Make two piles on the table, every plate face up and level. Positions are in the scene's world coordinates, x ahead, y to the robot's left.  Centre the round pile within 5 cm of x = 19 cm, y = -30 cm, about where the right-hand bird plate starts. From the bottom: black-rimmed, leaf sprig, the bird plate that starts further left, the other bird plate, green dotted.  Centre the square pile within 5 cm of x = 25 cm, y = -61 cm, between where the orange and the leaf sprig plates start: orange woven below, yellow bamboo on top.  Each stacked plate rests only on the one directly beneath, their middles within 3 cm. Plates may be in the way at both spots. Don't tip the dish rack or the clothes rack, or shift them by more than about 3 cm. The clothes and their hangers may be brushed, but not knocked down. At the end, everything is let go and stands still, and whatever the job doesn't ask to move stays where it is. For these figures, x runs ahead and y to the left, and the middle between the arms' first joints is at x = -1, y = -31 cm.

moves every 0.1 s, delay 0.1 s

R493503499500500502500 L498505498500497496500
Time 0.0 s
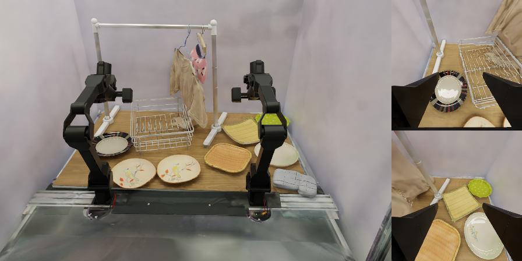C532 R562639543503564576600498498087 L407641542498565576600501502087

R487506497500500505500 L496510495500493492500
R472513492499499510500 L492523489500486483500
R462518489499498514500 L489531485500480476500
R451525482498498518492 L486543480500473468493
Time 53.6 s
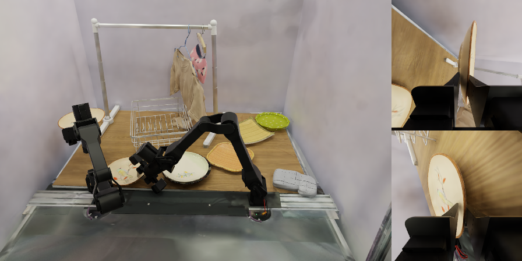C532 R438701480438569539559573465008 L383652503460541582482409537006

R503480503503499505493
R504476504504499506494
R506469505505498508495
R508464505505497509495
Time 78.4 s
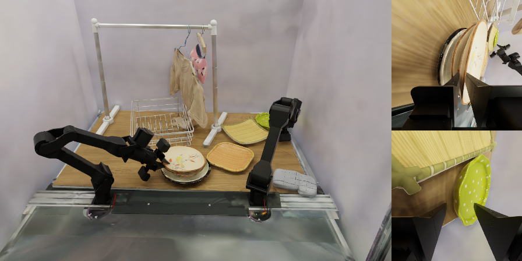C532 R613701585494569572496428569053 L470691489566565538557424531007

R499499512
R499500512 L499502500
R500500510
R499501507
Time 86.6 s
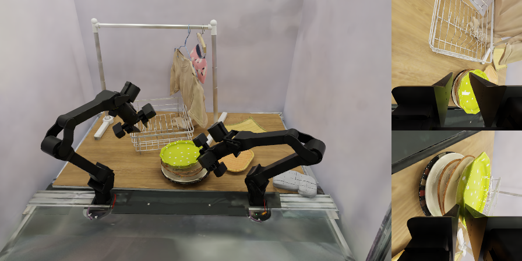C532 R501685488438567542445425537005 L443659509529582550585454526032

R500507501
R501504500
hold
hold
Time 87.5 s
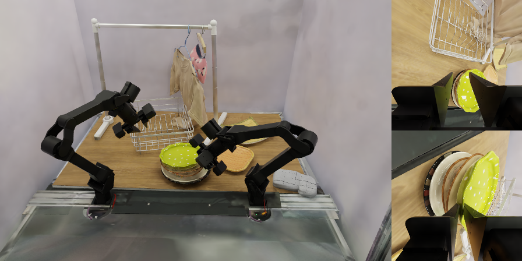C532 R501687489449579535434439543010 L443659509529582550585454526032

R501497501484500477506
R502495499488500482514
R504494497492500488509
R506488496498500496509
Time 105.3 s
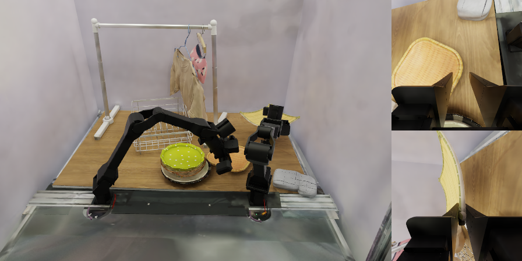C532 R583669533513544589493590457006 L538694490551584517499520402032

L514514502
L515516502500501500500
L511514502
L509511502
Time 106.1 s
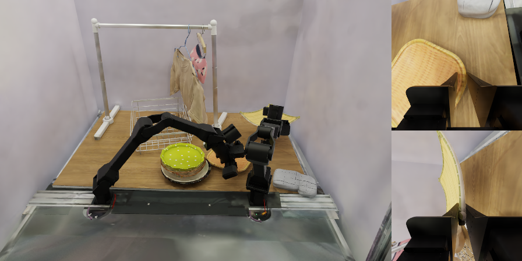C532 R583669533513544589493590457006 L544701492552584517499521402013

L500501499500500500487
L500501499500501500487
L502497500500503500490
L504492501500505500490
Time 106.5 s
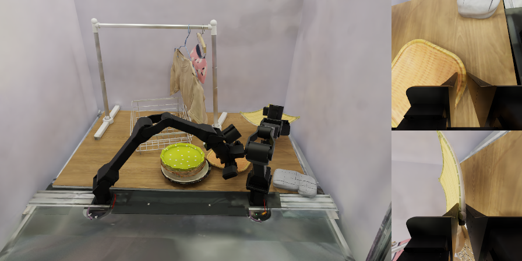C532 R582669533513544589493590457006 L544701492552584517498521402013

L511493504500512500490
L516497507500518500490
L519499509500521500490
L519498510500521500492
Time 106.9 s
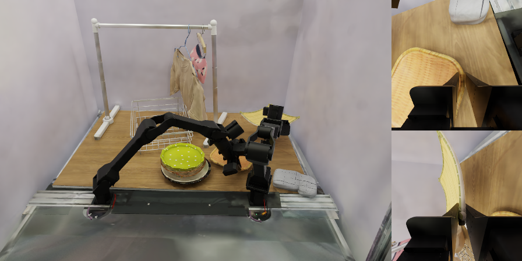C532 R582669533513544589493590457006 L549700493553584506480519404008

L516498508501518499492
L512501506501514499492
L507501504500507499492
L502500502
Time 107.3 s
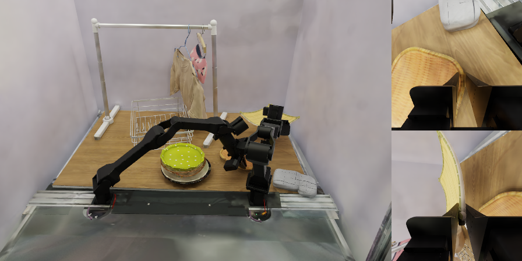C532 R582669533513544589493590457006 L554700496554584494460519410008

hold
hold
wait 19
L500500499500500500518
L500500501500500500518
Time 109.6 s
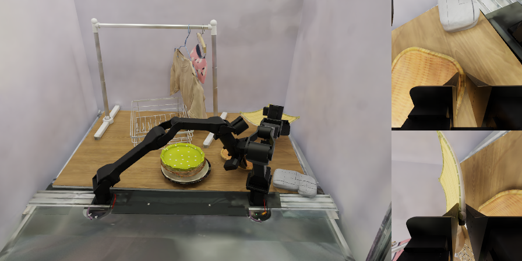C532 R582669533513544589493590457006 L555700496554584492458519411008

L500500500500500500524
L500499499500500500505
L495493501
L490487501
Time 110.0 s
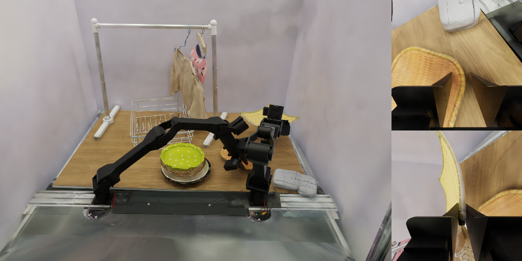C532 R582669533513544589493590457006 L555700496554584492458519411033

L476477505
L463470507500500498500
R495501498 L451467508499498496500
R491501495 L446465507499496496500
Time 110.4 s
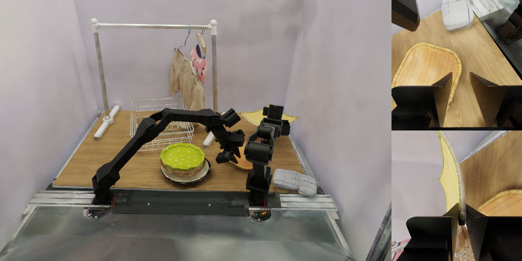C532 R582669533512544589493590457006 L544690498555583492459519411033

R482502490499498501495 L441466505496484497508
R477504485498498501495 L439468505493472498508
R468505476498496501495 L439469502491464498512
R464507470498496500495 L438470501491463498506
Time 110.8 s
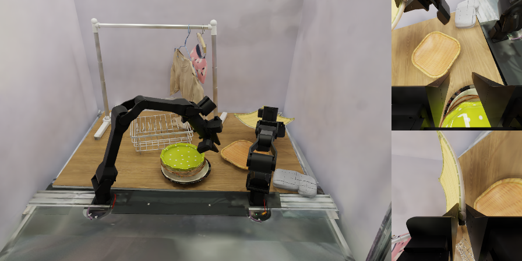C532 R574670528509545589494589456006 L521676500559580503485515402043

R461509461498495500495 L437470502492463496512
R461509456498494500495 L436472505493464495507
R468509456497494501495 L435475511495467494512
R475509459497495501495 L434478517497469494507
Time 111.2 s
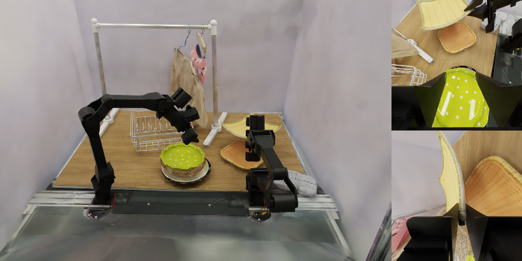C532 R559673512502547588498588453006 L496663501556578526536505407058

R486516470494496500495 L434482521500473494512
R493523480491496500495 L433486522502476495506
R498526489490499500495 L432489520503478495511
R499527492490501500495 L431489517504478496506
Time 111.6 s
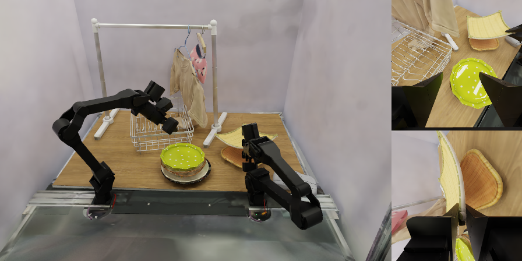C532 R554679501497554584500584446006 L469656509549574547567502426073

R501524493491502500495 L437490510505480496510
R501521492491502500495 L444490504504482497505
R500518493492501499495 L461493501503488498506
R500519494492501499495 L475496499502492499500
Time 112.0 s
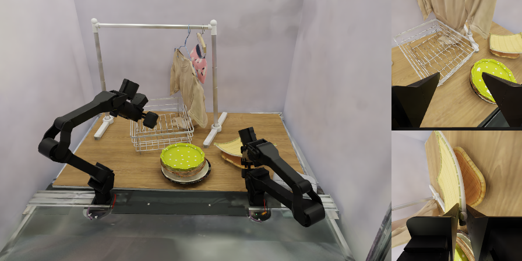C532 R553687498498563578499578437006 L446651513538568562585502447084

R500517495493500500495 L490499499501497499500
R500517495492500500495 L497499499
R500516495493500500494
R501515495493500499493
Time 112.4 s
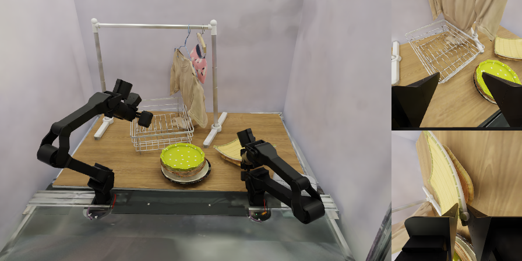C532 R553692497499568573497573432008 L441650513536567565587501451084

R501511496495499499492
R501508497497499499491
R500506497498500499491
R500506497497500499491
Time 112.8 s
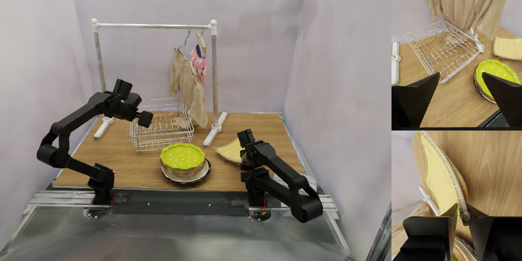C532 R553694497499570571498571430010 L442650513536567565587501451084

R501505497
R501505497
R500505498
R500505497
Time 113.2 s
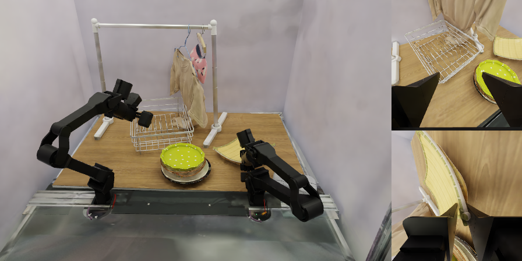C532 R553694497499570571498571430010 L442650513536567565587501451084

R501505497
R501504498
R501504498498500500514
R500505497498500500512
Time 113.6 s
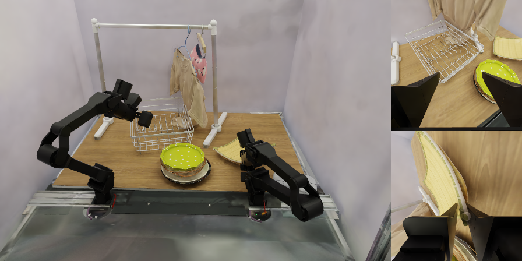C532 R553694497499571571498571429010 L442650513536567565587501451084

R501505497498500499527
R500500500500500500512
R500498502501500500525
R500500501500500500513
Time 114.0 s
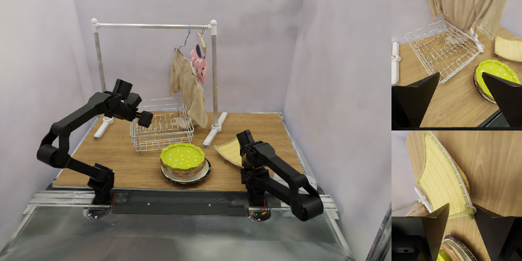C532 R554696496499573568499568427044 L442650513536567565587501451084

R500500501500500500522
R500500500500500500510
R507500502500504500508
R514499503500509500500
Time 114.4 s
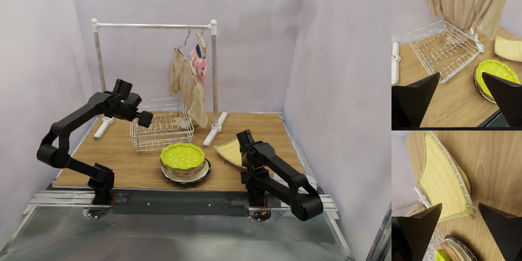C532 R554696496500573568498568427068 L442650513536567565587501451084

R523499504500514500500
R527498504500517500500
R525489510502512500500
R520481515503505500500
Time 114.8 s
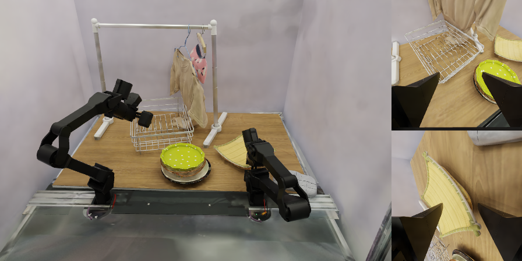C532 R562696497511573567486568428068 L442650513536567565587501451084

R521465521
R523455524502499499500
R524444517499503501500
R523441507494508502500
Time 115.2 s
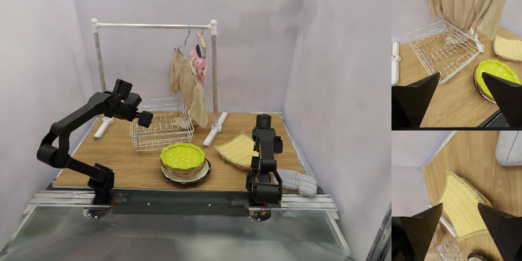C532 R572680506515571569483570431068 L442650513536567565587501451084

R522443501493511502500
R521448500493510502500
R516463500495507502500
R510476500497504501500
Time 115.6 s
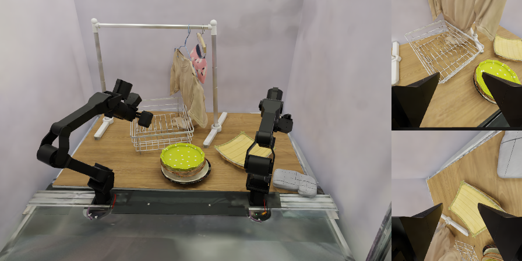C532 R579661507520578559473562427068 L442650513536567565587501451084

R504490500
R501496500
hold
hold
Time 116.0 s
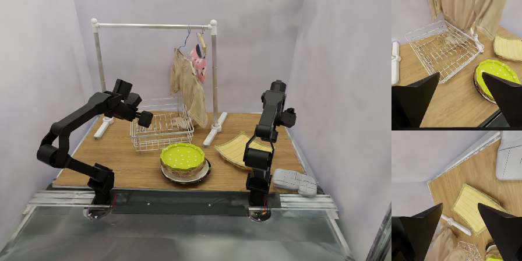C532 R582655507522580556470560426068 L442650513536567565587501451084

hold
hold
hold
hold
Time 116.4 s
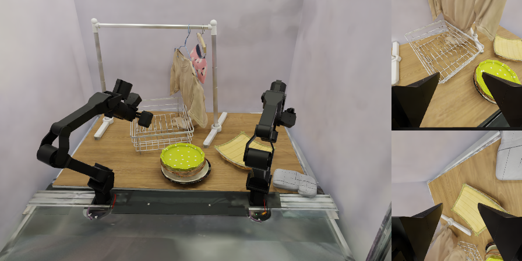C532 R582655507522580556470560426068 L442650513536567565587501451084

hold
hold
hold
hold
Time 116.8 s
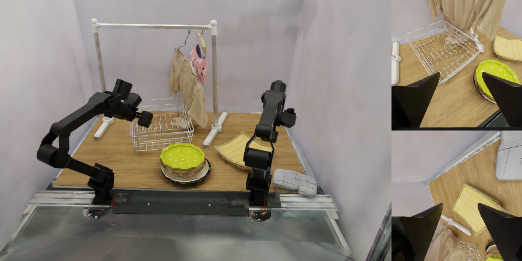C532 R582655507522580556470560426068 L442650513536567565587501451084

hold
hold
hold
hold
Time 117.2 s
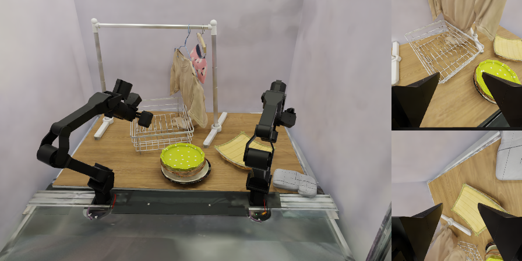C532 R582655507522580556470560426068 L442650513536567565587501451084

done
